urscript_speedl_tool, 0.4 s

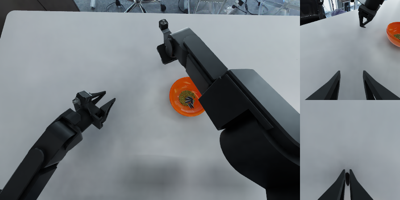R 72 525 299, -10 96 26, 91 -2 40, 7. L -143 452 105, 52 47 72, 81 0 -59, 39. Camera 552, 0 98 21, 100 0 0

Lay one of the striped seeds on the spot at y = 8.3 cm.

speedl(in_tool([0.001, 0.001, 0.000, 0.00, 0.00, 0.00]), a=5) # right
rq_move(239) # right
speedl(in_tool([0.000, 0.000, 0.000, 0.00, 0.00, 0.00]), a=5) # left
rq_move(153) # left
